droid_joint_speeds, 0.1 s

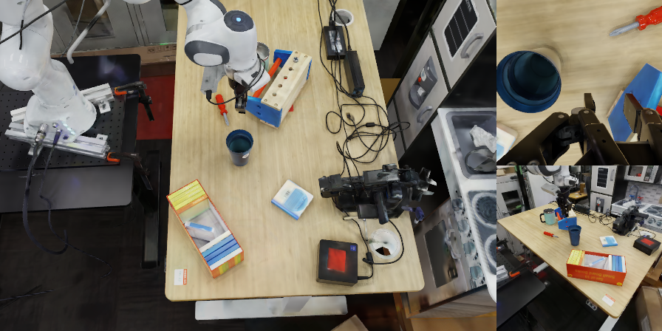R joints 1 15 -5 -130 2 147 2, 538 -38 178, 1 1 -100, 16 99 1, 36. Camera 508 -780 1244, 3 45 -89, 100 -6 0

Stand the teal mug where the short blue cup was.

[0.38, 0.14, 0.09, 0.18, 0.00, -0.04, 0.78, 0.59]
